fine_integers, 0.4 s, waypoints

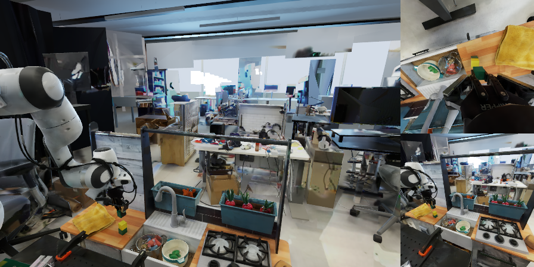R 567 177 227, 13 -3 -99, 20 98 -1, 29. Camera -38 -477 840, 90 36 -26, 37 -93 0
56673,17713,22718,3006,29934,-288,2944

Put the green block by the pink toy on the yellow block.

56611,17748,20939,3025,29979,-292,0
